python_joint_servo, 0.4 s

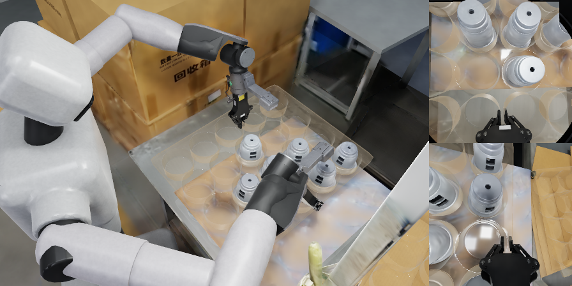R joints 87 35 -99 -80 113 49 -43, 599 -173 153, 50 -6 -86, 33 -91 26, 10. L joints -98 36 114 -69 -45 42 -61, 526 192 149, 2 -19 -98, -94 -33 5, 7. Camera 167 -542 1045, 21 59 -78, 94 -34 0
right.servo_j([1.516, 0.616, -1.729, -1.391, 1.967, 0.861, -0.750])
right.gripper.move(0.010)
left.servo_j([-1.713, 0.625, 1.992, -1.199, -0.780, 0.731, -1.061])
left.gripper.move(0.007)

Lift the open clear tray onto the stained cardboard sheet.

right.servo_j([1.522, 0.635, -1.734, -1.371, 1.926, 0.870, -0.692])
right.gripper.move(0.000)
left.servo_j([-1.699, 0.578, 1.984, -1.158, -0.790, 0.738, -1.062])
left.gripper.move(0.000)
